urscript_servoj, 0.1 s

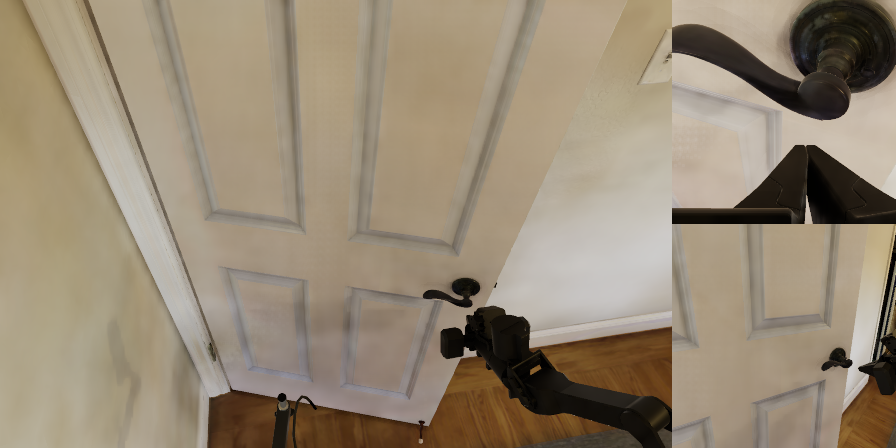R joints 17 94 41 26 16 7, 438 82 119, 90 -2 -43, -2 -100 2, 0. Camera -18 485 948, 69 -14 -71, -19 -98 1
servoj([0.2949, 1.6439, 0.7229, 0.4495, 0.2878, 0.1210])
rq_move(255)

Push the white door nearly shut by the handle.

servoj([0.2947, 1.6444, 0.7232, 0.4479, 0.2881, 0.1210])
